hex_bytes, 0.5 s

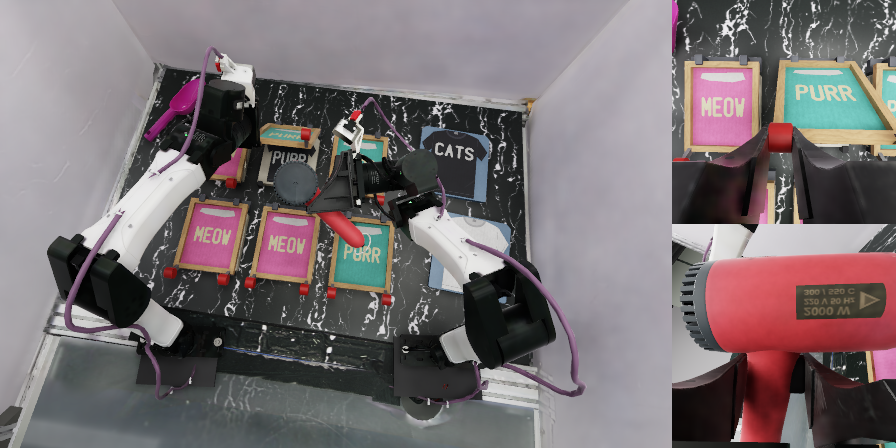R -35 568 218, -99 -6 -14, -11 92 39, 54. L -188 666 437, 6 64 77, 100 2 -10, 20. Camera 856, 1 95 30, 100 -1 0

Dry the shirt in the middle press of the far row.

8A39EA94082386378A9A2A507FF8FA8047CE804CDD
